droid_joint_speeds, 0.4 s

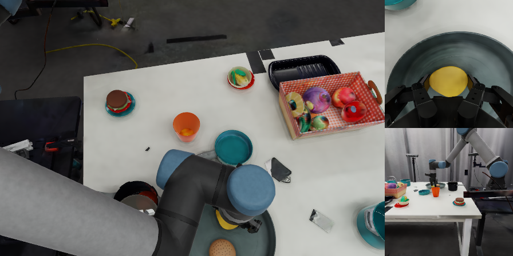R joints -203 -47 95 -138 -90 -73, 654 -136 30, 0 -1 -100, 77 -64 1, 66. Camera 553 -218 708, 3 45 -89, 100 -7 0

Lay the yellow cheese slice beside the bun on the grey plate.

[0.00, 0.00, 0.01, 0.00, 0.01, 0.00, 0.01]
